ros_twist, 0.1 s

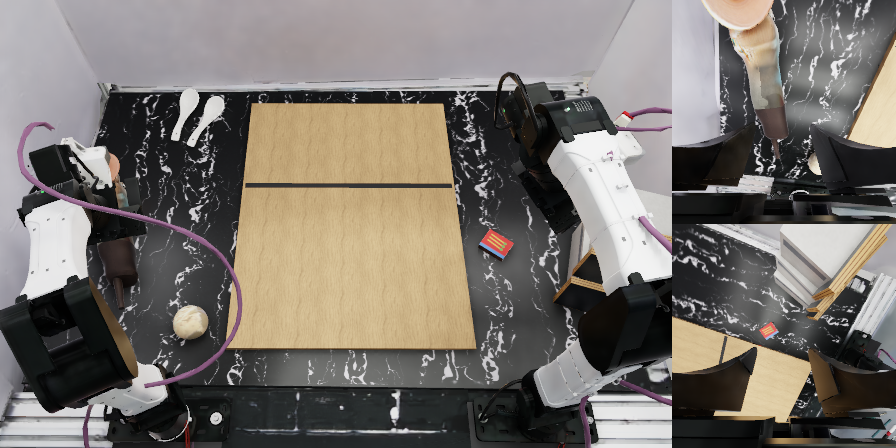R 289 -318 226, 19 -56 -81, -94 -34 2, 80. L 301 424 112, 51 7 -86, 20 -98 4, 86. Camera -185 28 953, 51 0 -86, 0 -100 0

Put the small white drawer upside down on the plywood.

right_twist: {linear: {x: -0.030, y: -0.085, z: 0.059}, angular: {x: -0.13, y: -0.10, z: -0.38}}
right_gripper: {position: 0.080}
left_twist: {linear: {x: 0.101, y: 0.090, z: -0.003}, angular: {x: -0.02, y: -0.10, z: 0.26}}
left_gripper: {position: 0.086}
